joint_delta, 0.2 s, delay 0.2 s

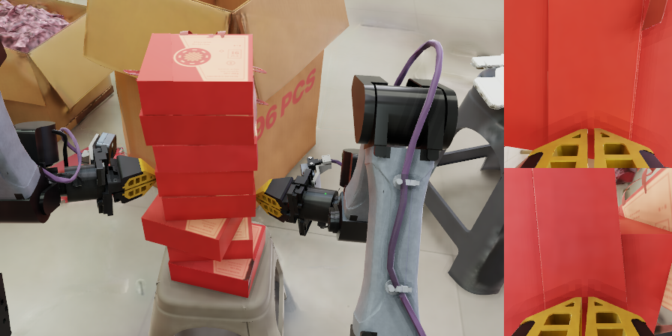R joints 2 134 45 57 -70 60, 373 -64 7, 26 95 -18, -6 -17 -98, 0. L joints 8 115 26 62 68 -65, 334 122 65, 46 -87 -17, 9 -14 99, 0. Camera -218 -122 618, 73 9 -68, 13 -99 1

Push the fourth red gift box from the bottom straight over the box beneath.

R507498497501505506500
